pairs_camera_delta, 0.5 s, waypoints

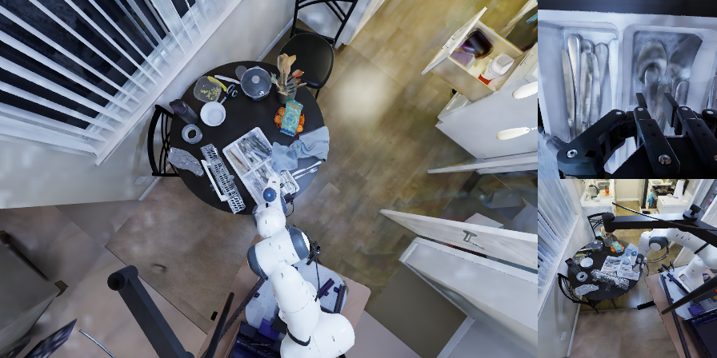R 43 70 1384, 11 -2 99, -80 59 10, 25. Camera 1441, 0 -5 -100

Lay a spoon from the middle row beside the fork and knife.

position x=-2 y=-3 z=+31 rotation rx=+0.3 ry=+0.2 rz=+0.5 grip=-1
